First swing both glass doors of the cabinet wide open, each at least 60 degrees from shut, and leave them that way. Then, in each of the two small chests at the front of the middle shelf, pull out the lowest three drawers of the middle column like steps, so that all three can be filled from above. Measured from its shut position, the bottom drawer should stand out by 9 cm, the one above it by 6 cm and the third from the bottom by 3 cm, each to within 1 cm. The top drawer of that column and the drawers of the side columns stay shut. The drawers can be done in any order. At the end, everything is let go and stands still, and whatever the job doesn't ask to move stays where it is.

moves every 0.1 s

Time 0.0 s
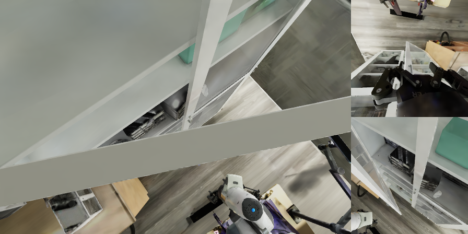C576 R552759224487599511420496440088e637675126

R504499514499499501460
R508498528499498502460
R509498530499498502460
R510496540499497503465
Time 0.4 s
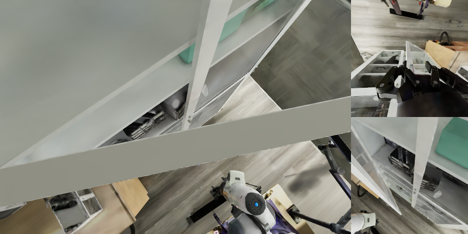C576 R554759227486598510420495440065e636674127

R510496546498497503474
R511495552498496504484
R508496544498497503493
R507496545498496504500
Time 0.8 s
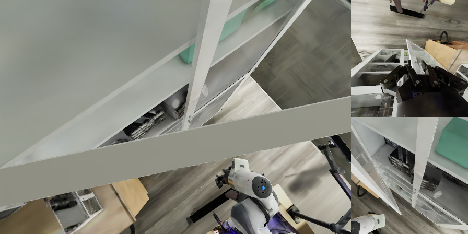C576 R558759239483598508422492438039e634672134

R505496546498495505500
R506494550497495506500
R505495542498496505500
R502495544496494507500
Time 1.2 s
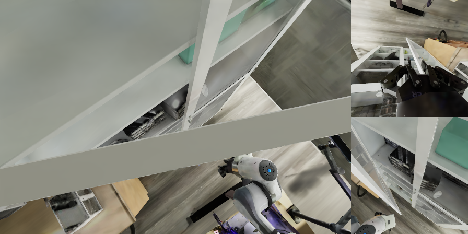C576 R561758252478597506425487435039e629671143

R498495545494491509500
R496494547493490510500
R490494548491487513500
R482494547490485515500
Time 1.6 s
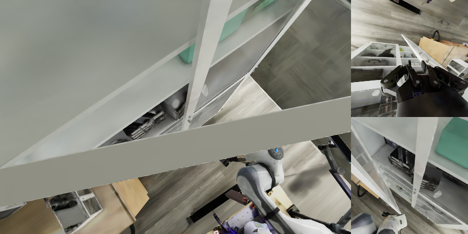C576 R561756263466594497433474430039e624671154

R476494546489483518500
R474494547489482518500
R470495544490481518500
R468496542490481518500
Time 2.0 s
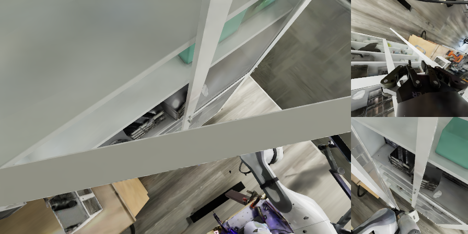C576 R555755271453586482449457425039e616674169

R460497532491482517500
R455497522491484516500
R456498514493486514500
R455497505494488512500
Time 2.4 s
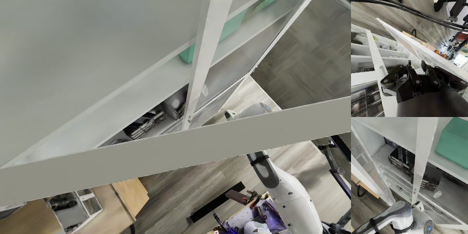C576 R541755277442574465471442424039e606682185

R455495498495489511500
R454494493495490511500
R467494495497493509500
R477495489497494507500
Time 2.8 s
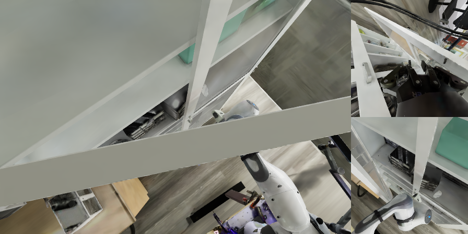C576 R528755274440567457482437425039e602686190

R484495482497495507500
R493494473498496505500
R501495466499497504500
R510495457500496503500
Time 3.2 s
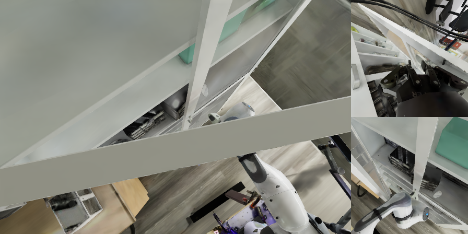C576 R525755268440564453488434426039e602685189

R516494450501494502500
R519494448501494500500
R519496441501492499500
R517497437501492498500
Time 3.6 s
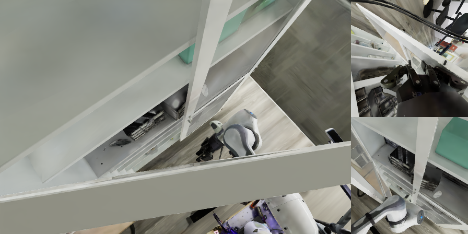C576 R529754257442564450492434425039e606680182

R516498436502492498500
R514498448502494499500
R512499449503494499500
R510500450503494499500
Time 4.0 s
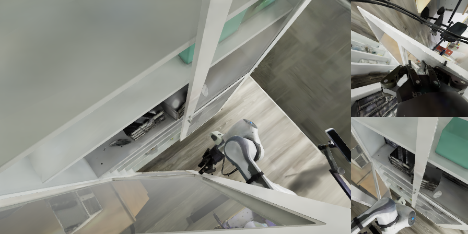C576 R531753242447565445496433425039e610676173

R509501448503494499500
R507501457503495499500
R507501455503495499500
R506501453504495499500
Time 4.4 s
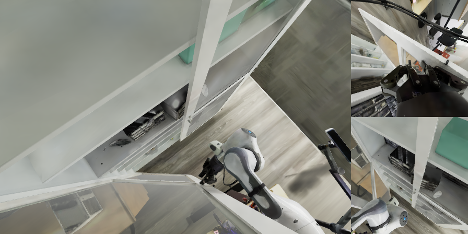C576 R532753230451565442499433425039e614673166

R505501449504494499500
R505501457504495499500
R504501454504495498500
R503501453504495498500
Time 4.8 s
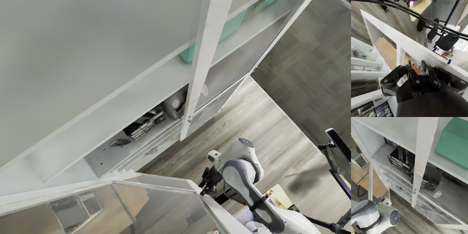C576 R531753218455566440504434425039e617672159

R502501450504495498500
R503501459503496498500
R502501457503496497500
R500501455503497497500
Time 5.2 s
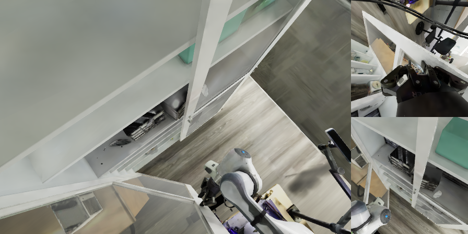C576 R530753205460567438508435424039e621671153

R497501453503496497500
R498501460503497497500
R496501458502497497500
R494501457502497497500
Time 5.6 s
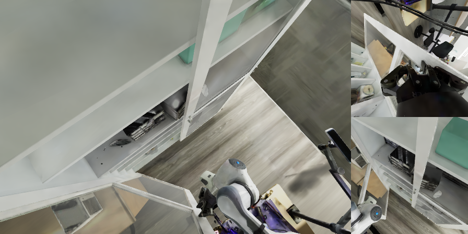C576 R528754193465568436512435425039e624671148

R492500454503497497500
R493500463503498498500
R490499460502498498500
R488499459502498498500
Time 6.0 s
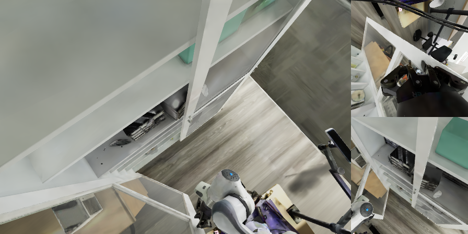C576 R526754183470570435514436424039e625671144

R484498456502498498500
R486498464
R483498462501498499500
R482498460501498499500
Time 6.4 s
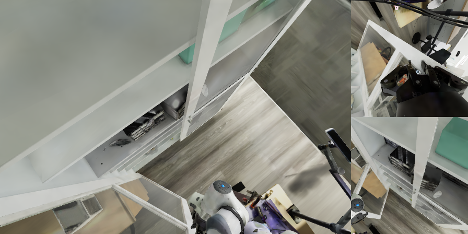C576 R521754171476571434518437425039e626671142

R481498464501498500500
R481498466501499500510
R481498469500499499510
R488501494502504500508
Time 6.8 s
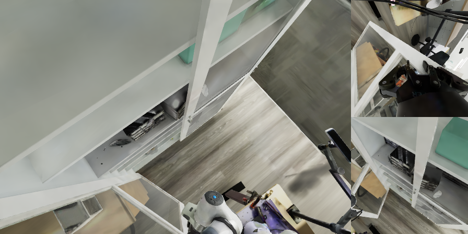C576 R517755161479572434520437425049e626671141

R493504518504508500500
R497505530505510501500
R502507540506512500500
R505509546507513500500
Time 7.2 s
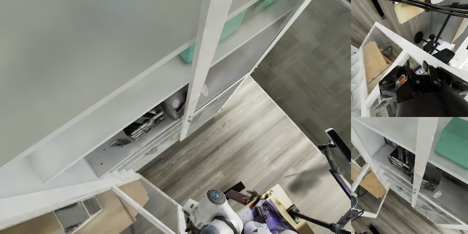C576 R515756168473575439515441421049e626671141

R507510551508513500500
R507508540506511499500
R508508541507511499500
R507509543507511499500
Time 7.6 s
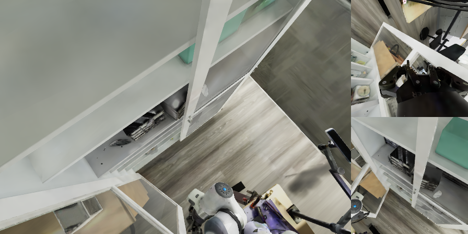C576 R516758179468577445508445417049e626671141

R507511548508513499500
R507509539507511499500
R507509540507511499500
R507510543507511499500
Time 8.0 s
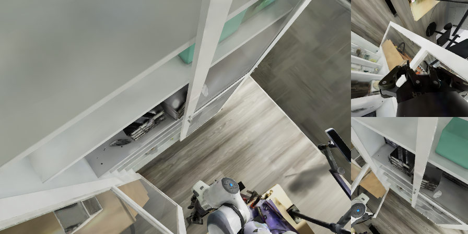C576 R518761192461581455499451413049e626671142

R508510549508513499500
R507509540506511499500
R507509541506511499500
R507510543507512499500
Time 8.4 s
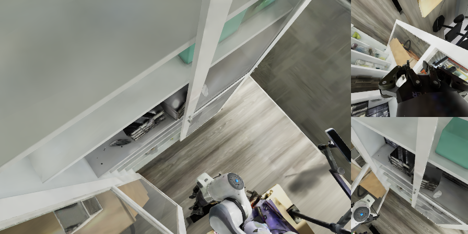C576 R519763204457583465491457410049e625671143

R508511549508513499500
R507509540507511499500
R508510541507511499500
R508510543507512499500
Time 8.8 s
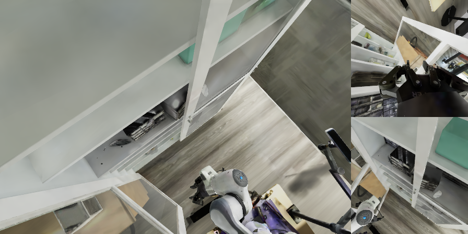C576 R520766216453585475481463409049e623671145

R509511549508513499500
R508509540506511499500
R508510541506511499500
R507509544507512499500
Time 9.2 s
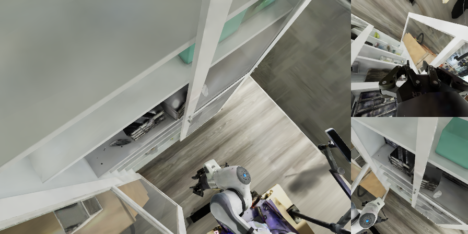C576 R522768228450586486472469409049e621671147

R507510549508513499500
R506508540506511499500
R506508542505511499500
R506508546506512499500
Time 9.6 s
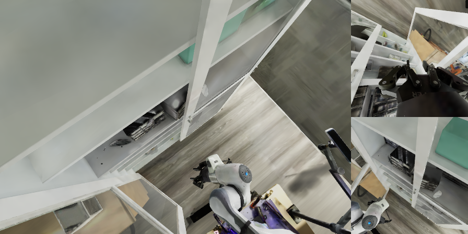C576 R524771239449586497463475411049e619671150

R506508552507513500500
R504506543506511500500
R504507544506511500500
R503507547506512500500
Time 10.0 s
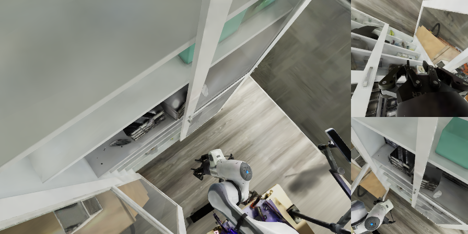C576 R526774251450586508454482413049e616671155

R503507552507513501500
R502506544505511501500
R502507545505511501500
R502507548505512502500
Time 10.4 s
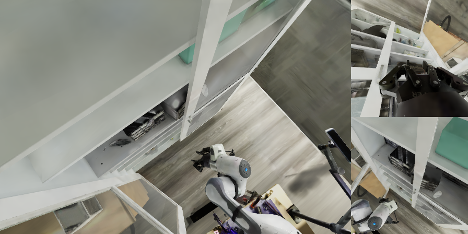C576 R527776262451585519445487417049e613672160

R503507553506513502500
R502506544505511502500
R502507546505511502500
R502507548506512502500
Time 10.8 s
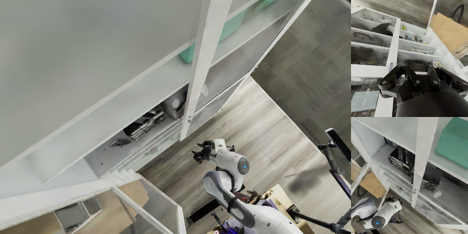C576 R529778274453583529437492422049e609674166

R503508554507513502500
R502507545505511502500
R502508546505511502500
R502508549505511502500
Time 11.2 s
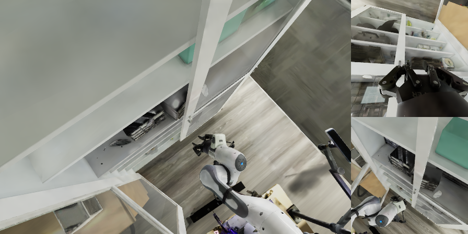C576 R530781286456581538430496429049e604677172

R503508554506512502500
R502507546505510502500
R497510547505509502500
R492511546504508502500
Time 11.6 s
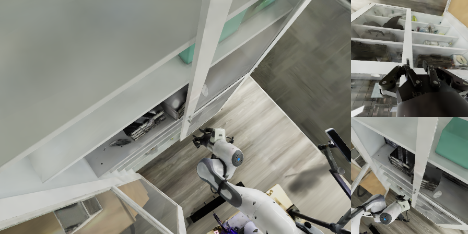C576 R531783297459579546425499434049e600681179

R490511546504507502500
R490511544503507502500
R492508534502505501500
R491506529502504501500
